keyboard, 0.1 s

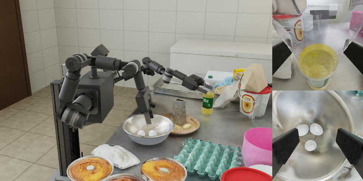R 73 657 1359, 26 96 -6, -21 0 -98, 62. L 476 639 1762, 78 29 -55, -57 0 -82, 86. Base. Head 0 44. Camera 806, 0 34 94, 100 0 0

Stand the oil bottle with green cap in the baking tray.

R> x1 L> x9
